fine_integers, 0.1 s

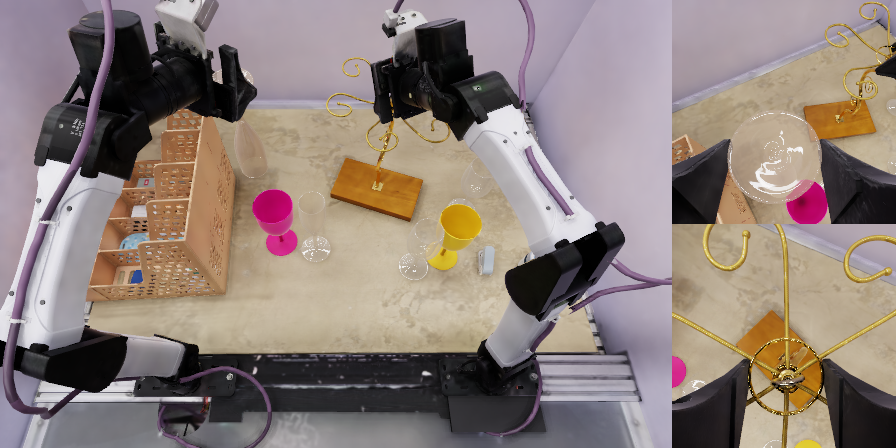R 449 -100 325, 77 34 -54, 42 -91 3, 58. L 371 169 438, 84 -46 -29, -48 -88 1, 71. Camera -112 9 859, 48 0 -88, 0 -100 0
44931,-9964,32499,-25466,-5851,-13942,5760,37057,16853,43782,22359,-5616,16587,7066

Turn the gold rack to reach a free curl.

43589,-7036,34138,-23809,-7302,-13846,3938,37055,16854,43798,22346,-5615,16604,5161
